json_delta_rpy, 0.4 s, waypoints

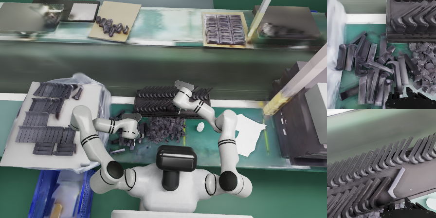R 452 -48 163, 31 -3 -95, -23 -97 -5, 32. L 289 193 82, 26 1 -97, 5 -100 0, 26. Camera -108 30 1233, 46 2 -89, 6 -100 1

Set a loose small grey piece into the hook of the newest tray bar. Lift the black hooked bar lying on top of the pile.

{"right": {"position": {"x": -62.6, "y": 26.3, "z": -21.8}, "rotation": {"roll": 1.4, "pitch": 8.9, "yaw": 24.3}, "grip": 0.52}, "left": {"grip": 0.42}}
